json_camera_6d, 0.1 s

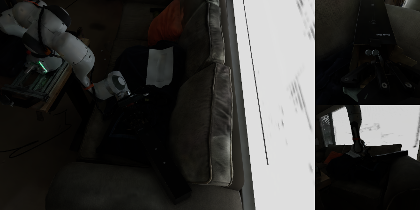R -104 136 1278, 42 91 -3, -87 39 -29, 9. Camera 1269, 0 -54 -84
{"arm": {"position": [-0.104, 0.136, 1.278], "rotation": [0.257, -0.147, -0.955, -0.871, 0.393, -0.295], "gripper": 0.009}}

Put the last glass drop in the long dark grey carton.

{"arm": {"position": [-0.100, 0.144, 1.275], "rotation": [0.278, -0.137, -0.951, -0.866, 0.393, -0.310], "gripper": 0.008}}
